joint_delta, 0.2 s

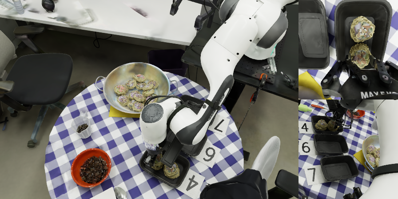R joints -9 74 -13 -63 22 133 66, 702 -210 47, -1 6 -100, 100 -6 -1, 56. Camera 1042 -60 958, -53 -28 -80, -47 88 0

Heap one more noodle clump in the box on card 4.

R503513497514499503511462
